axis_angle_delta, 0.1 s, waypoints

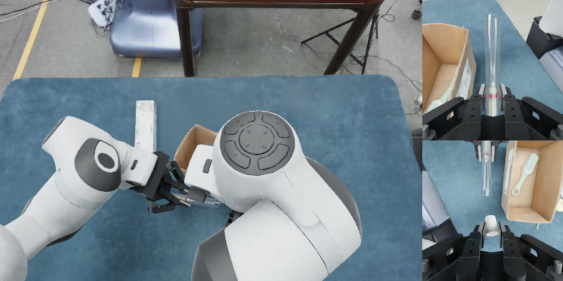R 365 -80 306, 2 -7 -100, 96 -28 4, 19. L 393 45 177, -20 -68 -70, -96 28 0, 19. Camera 257 -17 873, 39 0 -92, 3 -100 1

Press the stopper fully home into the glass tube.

right position: -0.1 2.9 -2.6; rotation: -0.23 0.97 -0.10 3.0; gripper: 0.0
left position: 0.0 0.0 0.0; rotation: -0.11 -0.26 -0.96 0.4; gripper: 0.0
